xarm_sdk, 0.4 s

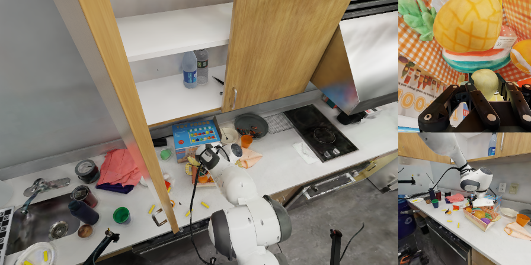R 672 54 117, 30 40 -87, -80 60 0, 40. Camera 91 159 1174, 62 -9 -78, -15 -99 0
arm.set_servo_cartesian([672.0, 54.3, 117.5, -179.9, 30.1, -126.8])
arm.set_gripper_position(386)

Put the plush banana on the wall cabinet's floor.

arm.set_servo_cartesian([666.3, 53.0, 185.5, -180.0, 30.0, -127.0])
arm.set_gripper_position(1)
